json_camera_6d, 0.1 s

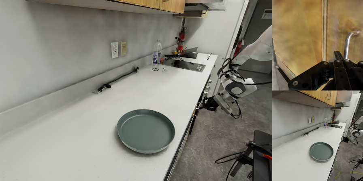R 481 129 988, -57 50 66, -63 -78 5, 0. Camera 633, 3 -88 -47
{"arm": {"position": [0.481, 0.129, 0.988], "rotation": [-0.536, 0.383, -0.752, -0.627, -0.777, 0.051], "gripper": 0.000}}

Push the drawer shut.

{"arm": {"position": [0.476, 0.129, 0.999], "rotation": [-0.540, 0.379, -0.751, -0.623, -0.780, 0.054], "gripper": 0.000}}
